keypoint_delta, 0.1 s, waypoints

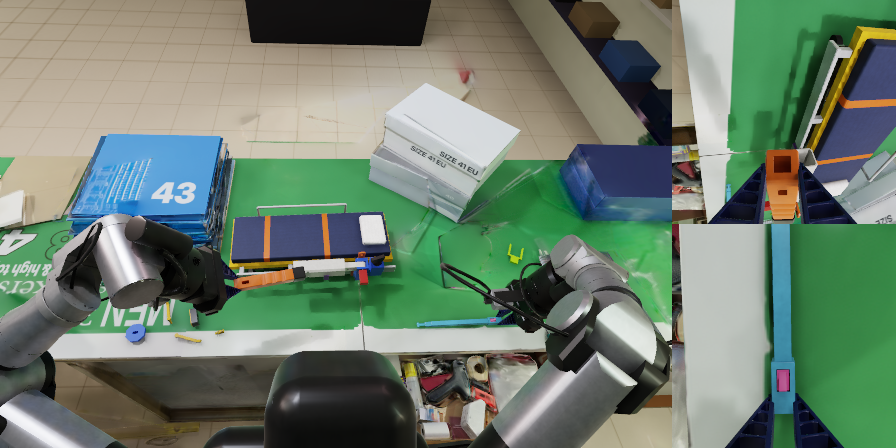R 446 907 380, -29 96 -2, -7 0 100, 15. L -174 714 364, 30 90 31, -26 -24 94, 23. Camera 922, 3 81 59, 100 -4 0

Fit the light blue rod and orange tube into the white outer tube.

R500470500499500515501500485 L500500500506506477494495520
